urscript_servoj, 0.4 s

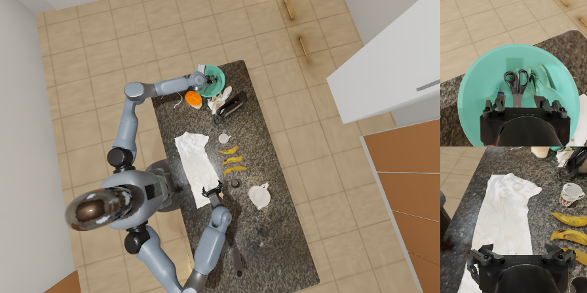R joints -124 -36 86 109 58 -21 -50, 385 -66 181, -9 54 -83, 99 15 0, 99. L joints 151 24 -111 -63 -150 20 -63, 571 663 107, 25 39 -89, 89 -46 5, 58. Camera 476 8 1329, 3 12 -99, 96 -29 0
servoj([-2.1622, -0.6357, 1.5055, 1.9072, 1.0076, -0.3592, -0.8689]) # right
rq_move(9) # right
servoj([2.6334, 0.4162, -1.9415, -1.0988, -2.6158, 0.3404, -1.1037]) # left
rq_move(113) # left

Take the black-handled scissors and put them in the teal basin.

rq_move(7) # right
servoj([2.5932, 0.2902, -2.0549, -1.3593, -2.6007, 0.2276, -1.2230]) # left
rq_move(111) # left
